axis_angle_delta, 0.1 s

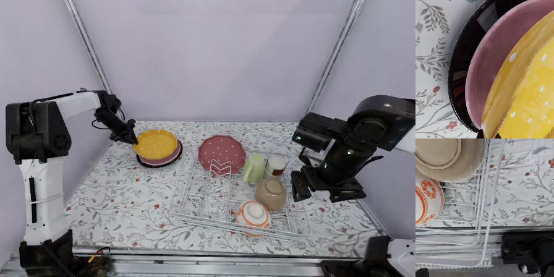R 131 -262 190, -1 -1 -100, -1 -100 1, 94. L 452 358 98, 7 -40 -91, 12 -90 41, 5. Camera -93 8 579, 77 2 -64, 2 -100 -1

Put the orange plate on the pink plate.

right position: 0.0 0.0 0.0
left position: 0.2 -1.6 -0.1; rotation: -0.98 0.06 0.20 7.2; gripper: 0.0
